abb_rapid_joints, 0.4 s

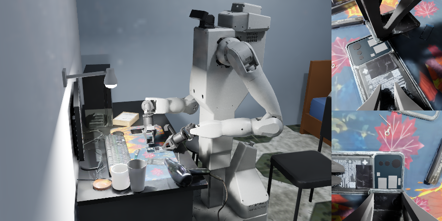R joints -7 -4 28 100 78 -42 99, 458 40 56, 1 25 -97, 98 -18 -3, 35. L joints -27 20 -17 -117 -3 31 15, 383 80 22, 65 -45 -60, -60 -80 -4, 16. Camera 950 1706 879, -31 -89 -34, -94 33 0
T_ROB_R: MoveAbsJ [-7.4,-3.5,28.2,100.1,77.8,-42.2,99.1], vmax, fine, tool0;
T_ROB_R: g_MoveTo 35.0;
T_ROB_L: MoveAbsJ [-27.0,20.1,-17.3,-117.2,-3.0,30.8,15.1], vmax, fine, tool0;
T_ROB_L: g_MoveTo 16.5;

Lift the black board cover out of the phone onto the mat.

T_ROB_R: MoveAbsJ [-3.1,-10.6,26.5,106.8,72.9,-41.8,99.2], vmax, fine, tool0;
T_ROB_R: g_MoveTo 30.0;
T_ROB_L: MoveAbsJ [-25.6,26.1,-16.8,-120.5,-3.2,30.7,20.6], vmax, fine, tool0;
T_ROB_L: g_MoveTo 16.6;
